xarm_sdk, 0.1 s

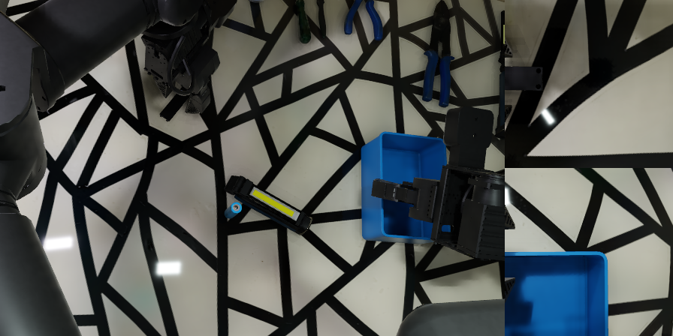R 288 -201 126, 30 -3 -95, -10 -99 0, 42. L 476 132 23, -1 -1 -100, -60 -80 1, 41. Camera 150 204 853, 23 -22 -95, -5 -97 22
right.set_servo_cartesian([288.3, -201.0, 126.2, -179.9, -17.8, -6.0])
right.set_gripper_position(330)
left.set_servo_cartesian([476.3, 131.8, 23.0, 179.4, 0.0, -37.1])
left.set_gripper_position(322)

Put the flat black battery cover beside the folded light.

right.set_gripper_position(334)
left.set_servo_cartesian([476.8, 135.5, 18.6, 180.1, 0.1, -37.4])
left.set_gripper_position(312)
